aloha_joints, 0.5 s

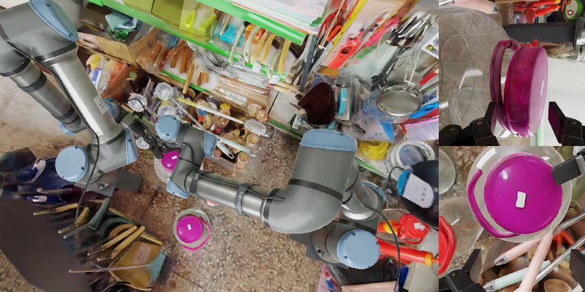R joints -5 -129 -87 -54 90 -46, 188 188 435, 0 0 -100, 75 66 0, 88. L joints -51 -133 -151 -53 62 78, 174 291 346, -34 -88 -34, -12 -32 94, 56. Camera -11 -34 1509, 23 7 -97, 28 -96 0
[-0.896, -2.326, -2.636, -0.923, 1.079, 1.360, 0.64, -0.083, -2.247, -1.526, -0.944, 1.575, -0.811, 1.00]

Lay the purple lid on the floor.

[-0.916, -2.324, -2.632, -0.924, 1.061, 1.351, 0.44, -0.154, -2.175, -1.620, -0.915, 1.541, -0.704, 1.00]
